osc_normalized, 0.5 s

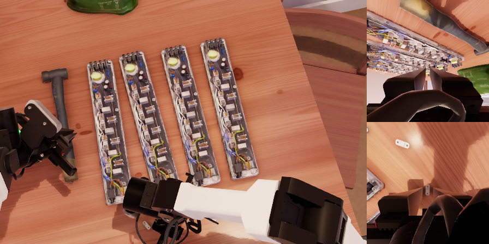R 177 11 13, 0 -1 -100, -78 62 -1, 20. L 381 185 113, 34 -58 -74, 85 53 -1, 7. Camera 29 30 1113, 31 -7 -95, -23 -97 0

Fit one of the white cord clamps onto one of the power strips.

[-0.001, -0.006, 0.002, 0.001, -0.002, 0.005, 0.73, 0.000, 0.000, 0.000, 0.000, 0.000, 0.000, 0.84]
